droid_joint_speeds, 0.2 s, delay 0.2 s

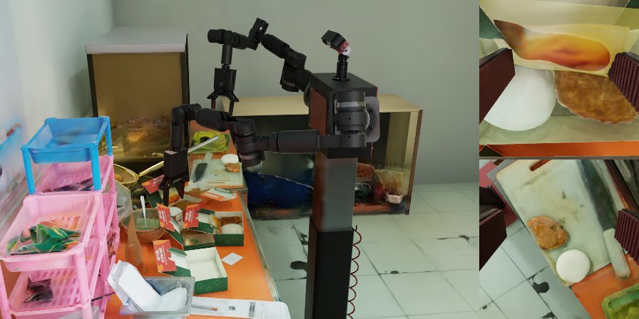R joints 8 2 21 -115 113 90 1, 374 -354 289, 11 18 -98, 83 -56 0, 83. L joints 0 94 -24 -27 -76 81 -11, 593 44 58, 9 -6 -99, -67 -74 -2, 74. Camera 508 1778 859, -10 -93 -34, -99 10 0

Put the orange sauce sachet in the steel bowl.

[0.00, 0.00, 0.00, 0.00, 0.00, 0.00, 0.00, 0.00, -0.15, -0.26, -0.09, -0.28, 0.01, 0.28, -0.31, 0.18]
